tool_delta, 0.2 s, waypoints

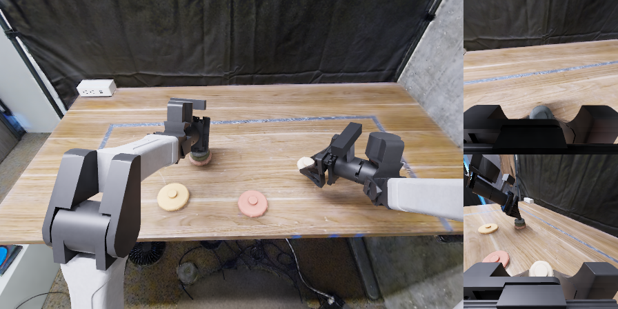R 209 528 444, -69 30 66, 67 -9 74, 50. L -115 549 556, 12 55 83, 99 0 -14, 49. Camera 626, -1 73 68, 100 1 0

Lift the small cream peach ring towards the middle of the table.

R512475516518499495459 L538501473499510500499
